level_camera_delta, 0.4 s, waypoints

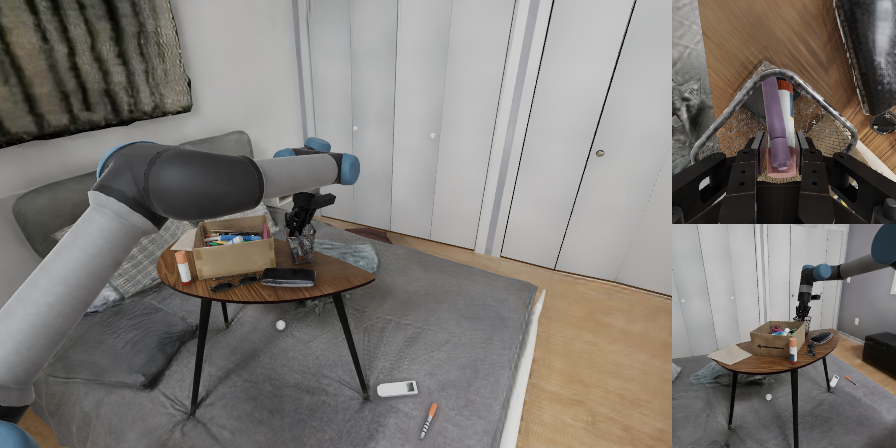R -136 477 994, -29 96 2, -53 -14 -84, 27. Camera 572, -1 41 91, 100 2 0

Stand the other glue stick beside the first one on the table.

R499501500500501501473
